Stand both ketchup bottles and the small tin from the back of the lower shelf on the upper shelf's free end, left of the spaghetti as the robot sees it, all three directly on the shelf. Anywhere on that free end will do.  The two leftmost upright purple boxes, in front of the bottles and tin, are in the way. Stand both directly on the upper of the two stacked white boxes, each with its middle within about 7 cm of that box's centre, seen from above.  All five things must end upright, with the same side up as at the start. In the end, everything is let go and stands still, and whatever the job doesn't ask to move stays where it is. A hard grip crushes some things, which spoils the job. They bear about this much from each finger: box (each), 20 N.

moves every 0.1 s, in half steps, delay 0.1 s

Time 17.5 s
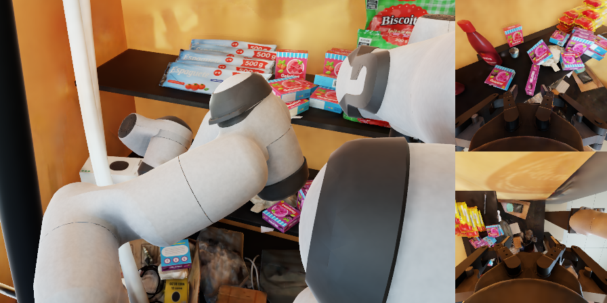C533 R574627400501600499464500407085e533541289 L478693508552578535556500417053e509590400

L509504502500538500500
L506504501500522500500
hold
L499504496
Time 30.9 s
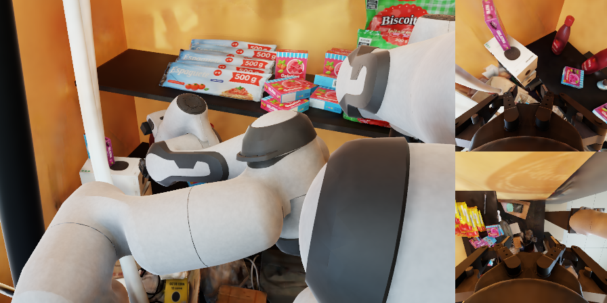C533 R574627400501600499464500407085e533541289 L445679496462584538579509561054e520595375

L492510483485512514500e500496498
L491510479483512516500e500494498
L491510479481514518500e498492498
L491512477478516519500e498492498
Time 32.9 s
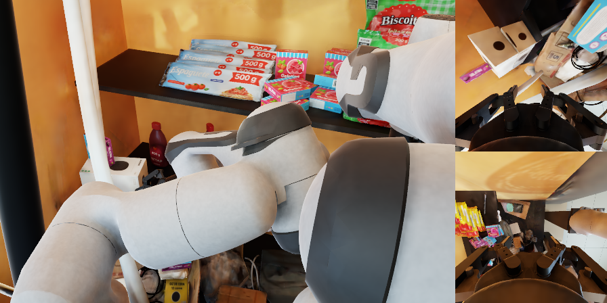C533 R574627400501600499464500407085e533541289 L437690474415550520521565427054e519590372

L503508487457538528500e496488499
L506508489457538528500e498490498
L508510490457540530500e496490499
L510510490457540530500e496488499
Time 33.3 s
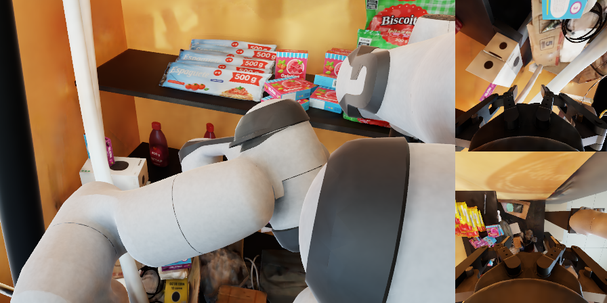C533 R574627400501600499464500407085e533541289 L438692471413539531484536408054e519588371

L512512489457540528500e496488499
L512512489457540528500e496488499
L514514489459540527500e497490497
L518516490459540527500e498492498
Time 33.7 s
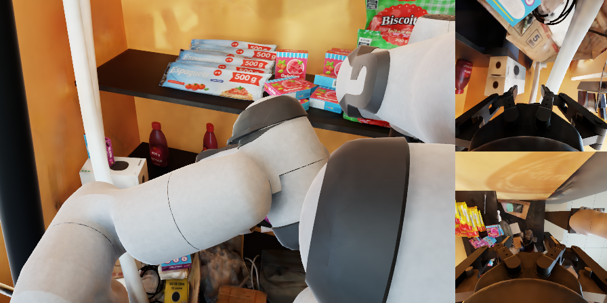C533 R574627400501600499464500407085e533541289 L441695469416534543455503411054e518586371

L520518489459540527500e496490499
L520518488461540527500e496488499
L519518486461540527500e496488499
L519518486463540526500e496490499
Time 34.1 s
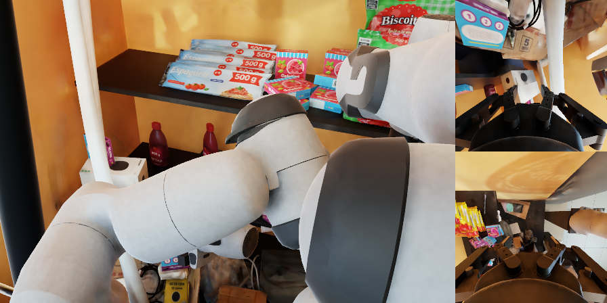C533 R574627400501600499464500407085e533541289 L447700466427534559432461438054e518585370

L519518486465540526500e496490499
L521520483464540524500e496490499
L521520481466538524500e496490499
L521518483468536523500e496490499
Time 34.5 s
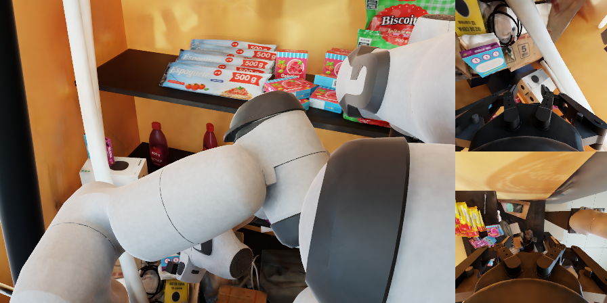C533 R574627400501600499464500407085e533541289 L452705462439539569429435474054e517583369

L521518481470536523500e496492499
L521518481470536521500e496492499
L518518480472536520500e496492499
L517516482473534518500e496492499
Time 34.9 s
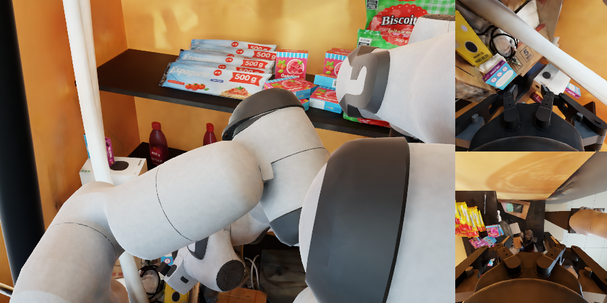C533 R574627400501600499464500407085e533541289 L456710458452546574439421510054e517582368

L516516480477532517500e498492498
L514514481479530517500e496492499
L515512483481528514500e496492499
L513512485481526514500e498494500
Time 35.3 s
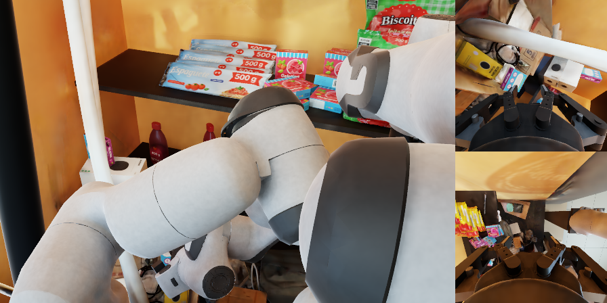C533 R574627400501600499464500407085e533541289 L460713453463554576455418536054e516581368

L509510486483524514500e498494500
L509510486486522511500e498494500
L507508486488520509500e498494500
L508506490490516508500e498494500
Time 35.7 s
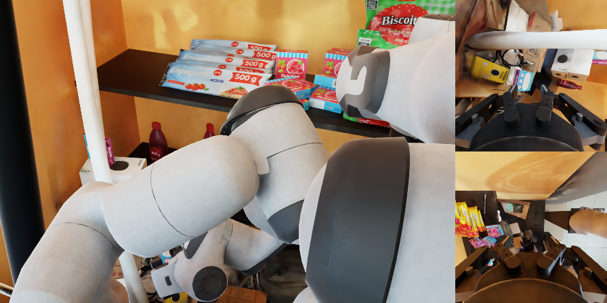C533 R574627400501600499464500407085e533541289 L462716450469559574469420551054e516580367

L507504492491514506500e498494500
L505502493493510504500e498496500
L501502496495508503500e498496500
L502500500e498498500
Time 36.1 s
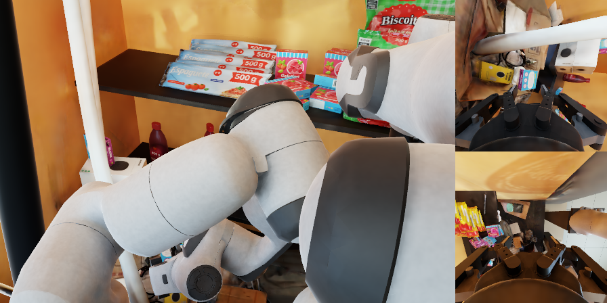C533 R574627400501600499464500407085e533541289 L463717448473563573478422559054e516580367

Le500498500
hold
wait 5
L501504506502500500500e501504506
L502518520509502502500e507518521
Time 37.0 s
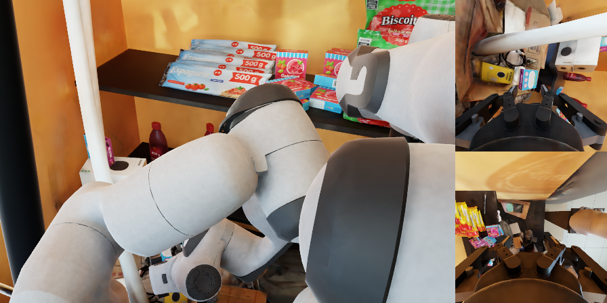C533 R574627400501600499464500407085e533541289 L463717448474563573479422559054e516580368

L502536536517502502500e512540545
L495554544524502505500e514560565
L490560539524500509500e510566574
L485558526523496511500e503562573
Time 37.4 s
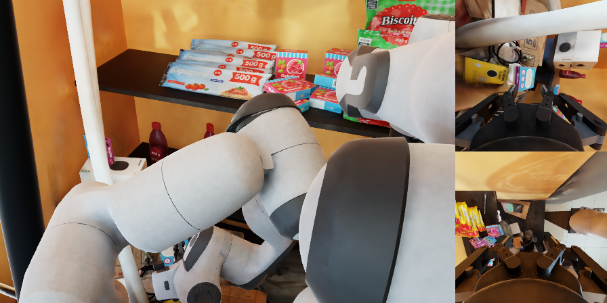C533 R574627400501600499464500407085e533541289 L463725456473550583483413547054e517589378

L480550512521492510500e498556566
L480538502516492509500e495546552
L485524497510494506500e495528532
L495510497e499512513
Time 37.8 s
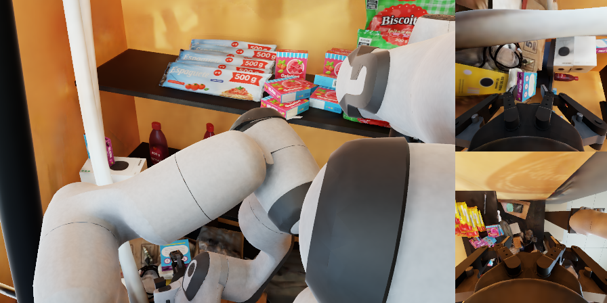C533 R574627400501600499464500407085e533541289 L459733458466538586486407535054e517598388

hold
hold
hold
hold
L497504503500500500531
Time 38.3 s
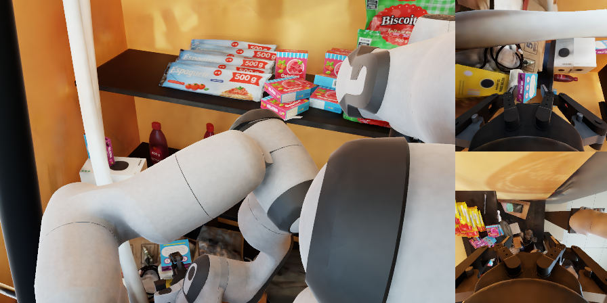C533 R574627400501600499464500407085e533541289 L459733458466538586486407535054e517599390

L494508510502500502531
L491510514502500502528
L489512515502500502519
L491510514502500500512
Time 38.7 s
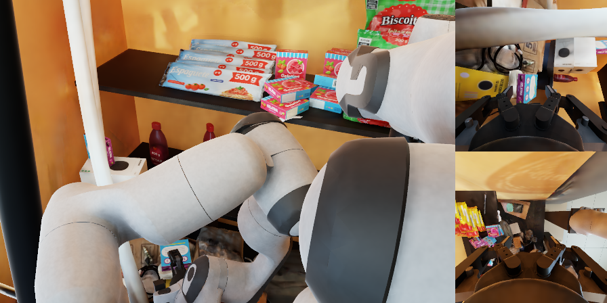C533 R574627400501600499464500407085e533541289 L458734460466536587487407534077e517601390

L495508515
L495510515502500500500
L495510515
L495508513
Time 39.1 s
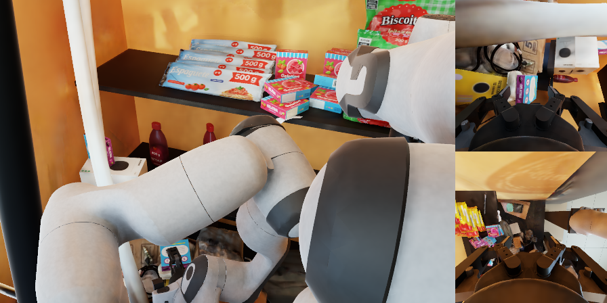C533 R574627400501600499464500407085e533541289 L457735462466535587487406533084e517603392

L496504511
L498504509
L498504509
L496506511
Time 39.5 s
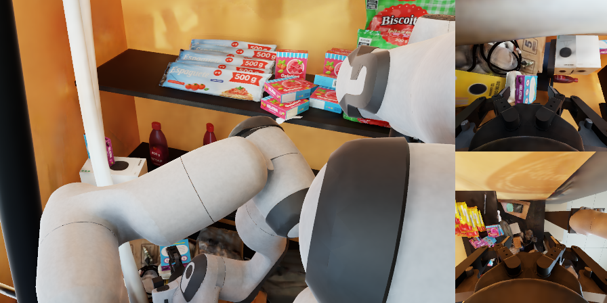C533 R574627400501600499464500407085e533541289 L456735464465535587487406532084e517604393

L497504513
L496506511
L498504511
L499506513
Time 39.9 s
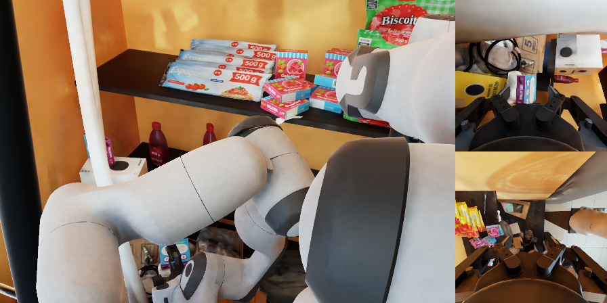C533 R574627400501600499464500407085e533541289 L456736465465535587487406532084e516604393

L497506513
L497506513
L497504513
L500504508
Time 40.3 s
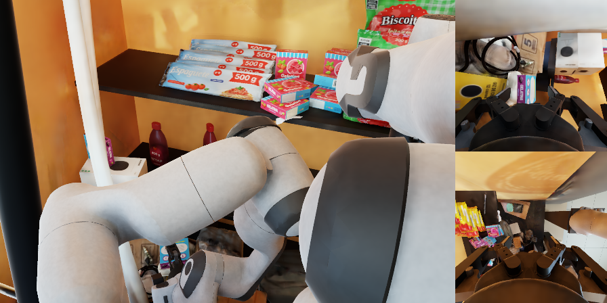C533 R574627400501600499464500407085e533541289 L456736467465535587487406532084e516605394

L499504506
L498504502
L498504502
L498504502
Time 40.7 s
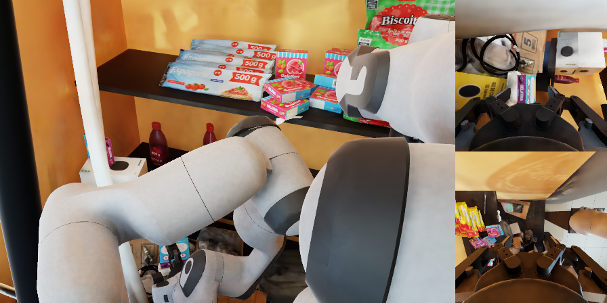C533 R574627400501600499464500407085e533541289 L455736468465535587487406532084e516605395

L499504504
L499502504
L500500502
hold
hold
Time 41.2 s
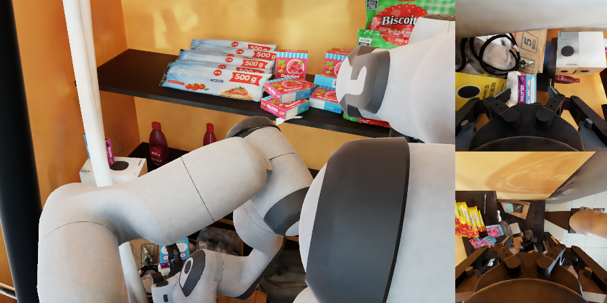C533 R574627400501600499464500407085e533541289 L455736468466535587487406533084e516605395

hold
hold
hold
hold
hold
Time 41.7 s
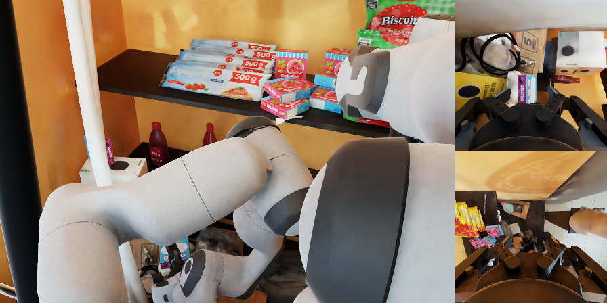C533 R574627400501600499464500407085e533541289 L455736468466535587487406533084e516605395

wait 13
L498498502
L499496504
L499494504
L501494504
